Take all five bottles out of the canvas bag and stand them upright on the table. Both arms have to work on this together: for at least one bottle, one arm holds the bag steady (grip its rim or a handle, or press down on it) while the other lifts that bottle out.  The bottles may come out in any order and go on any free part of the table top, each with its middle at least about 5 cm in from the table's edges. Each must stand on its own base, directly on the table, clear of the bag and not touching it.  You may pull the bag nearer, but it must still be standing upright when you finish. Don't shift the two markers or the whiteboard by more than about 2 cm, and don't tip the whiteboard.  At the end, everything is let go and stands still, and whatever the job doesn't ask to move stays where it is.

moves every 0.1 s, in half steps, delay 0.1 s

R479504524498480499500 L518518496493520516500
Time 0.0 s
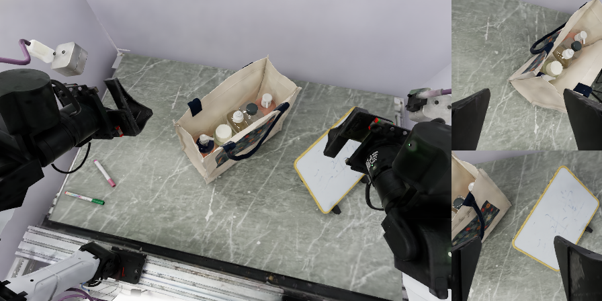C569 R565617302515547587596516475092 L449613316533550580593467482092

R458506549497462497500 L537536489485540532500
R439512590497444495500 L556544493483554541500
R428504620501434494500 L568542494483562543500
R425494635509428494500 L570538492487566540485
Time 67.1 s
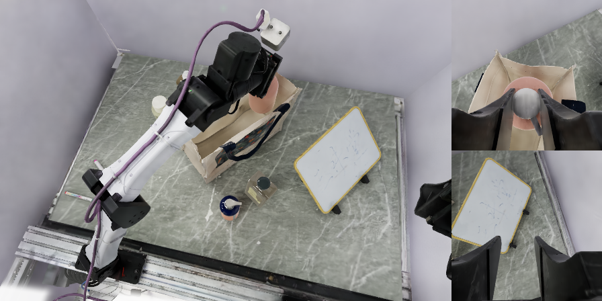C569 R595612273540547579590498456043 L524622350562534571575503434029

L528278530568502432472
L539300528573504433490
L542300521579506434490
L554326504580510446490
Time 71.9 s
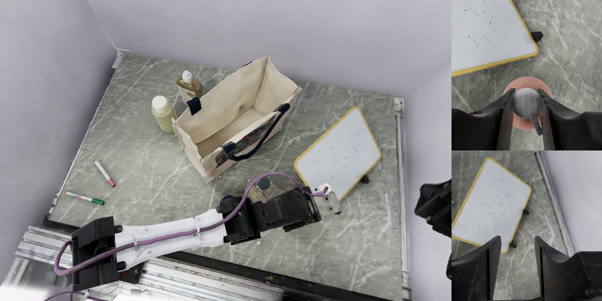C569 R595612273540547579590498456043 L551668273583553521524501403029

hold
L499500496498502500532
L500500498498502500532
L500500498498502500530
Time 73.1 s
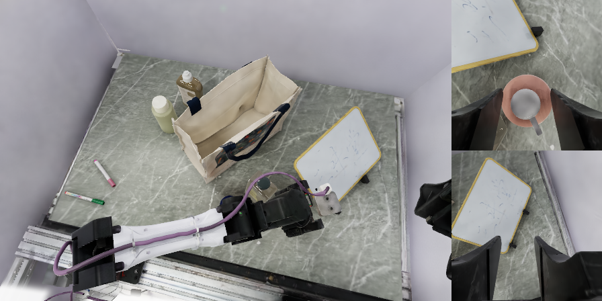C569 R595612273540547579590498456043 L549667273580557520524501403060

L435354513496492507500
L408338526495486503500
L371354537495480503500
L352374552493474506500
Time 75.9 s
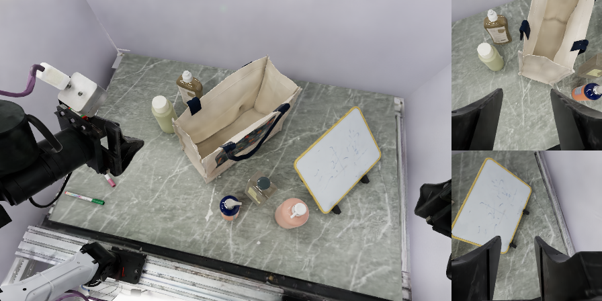C569 R595612273540547579590498456043 L453607301549548573582501443060

L503500505
L503498503
L502496501
L502496501
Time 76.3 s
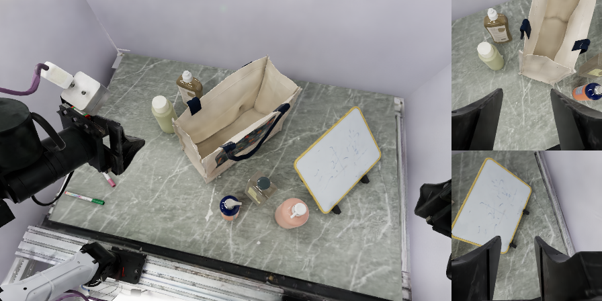C569 R595612273540547579590498456043 L453608301549548572583501444060

L502496500
hold
hold
hold
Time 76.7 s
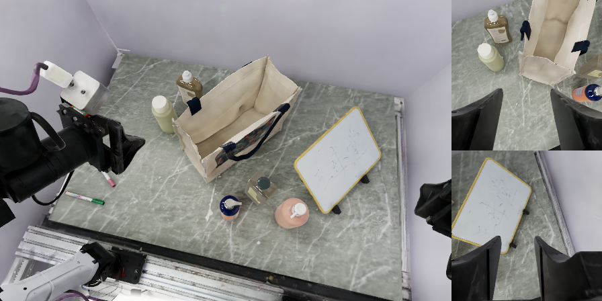C569 R595612273540547579590498456043 L453608301549548573583501444060

hold
hold
hold
hold
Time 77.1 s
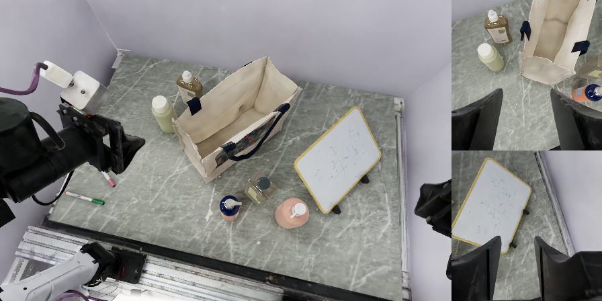C569 R595612273540547579590498456043 L453607301549548573583501444060

hold
hold
hold
hold
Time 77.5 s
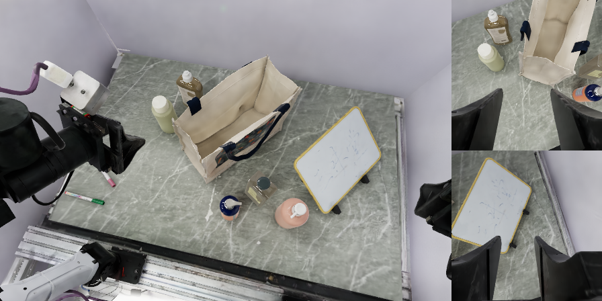C569 R595612273540547579590498456043 L453607301549548573583501444060

hold
hold
hold
hold
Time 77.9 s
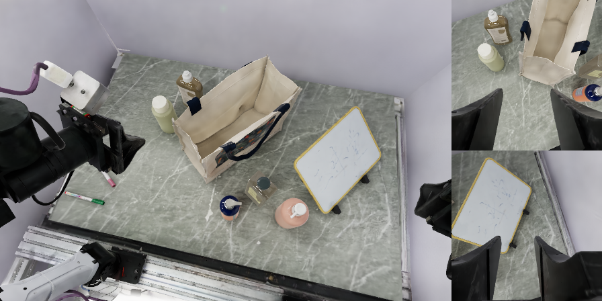C569 R595612273540547579590498456043 L453607301549548573583501444060

done
